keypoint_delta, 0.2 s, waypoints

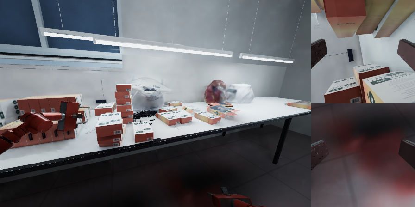R 398 717 520, -1 68 73, 100 1 1, 94. L -483 252 706, 15 28 95, -8 96 -27, 94. Base. Camera 383, 0 23 97, 100 -1 0

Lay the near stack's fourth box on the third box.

R501500499500501501500501501 L508509500490496507486484501 B500500500
